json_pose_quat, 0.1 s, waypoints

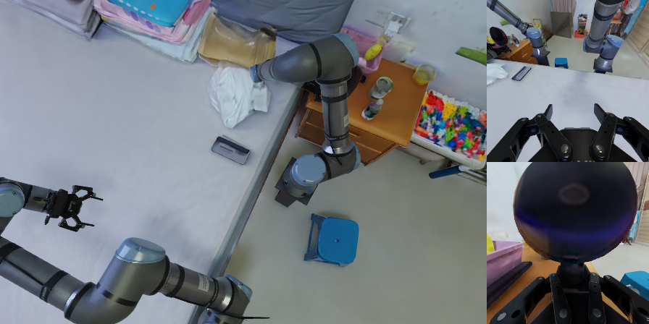R 44 -790 29, -99 -13 -11, -13 99 0, 50. L 562 193 261, -70 -24 -67, -32 95 0, 88. Camera 71 23 1341, 14 -22 -97, -86 -52 0
{"right": {"position": [0.044, -0.790, 0.029], "rotation": [0.666, 0.049, -0.743, 0.043], "gripper": 0.050}, "left": {"position": [0.562, 0.193, 0.261], "rotation": [0.400, 0.148, -0.902, 0.066], "gripper": 0.088}}

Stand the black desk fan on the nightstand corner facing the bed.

{"right": {"position": [0.044, -0.790, 0.032], "rotation": [0.665, 0.051, -0.743, 0.046], "gripper": 0.088}, "left": {"position": [0.562, 0.194, 0.262], "rotation": [0.404, 0.143, -0.901, 0.061]}}
